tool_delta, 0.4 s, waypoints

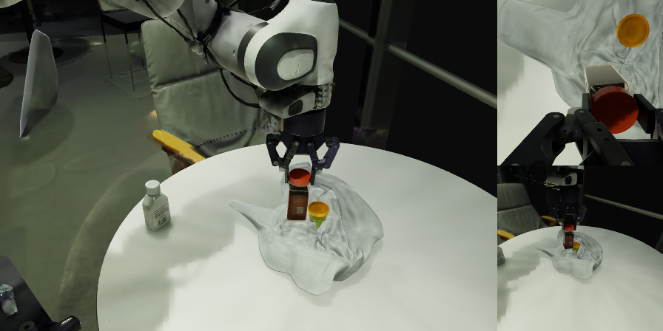R 103 465 691, 1 100 3, 100 0 -10, 44. Camera 648, 0 53 85, 100 0 0

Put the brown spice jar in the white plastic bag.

R512509513500497502460
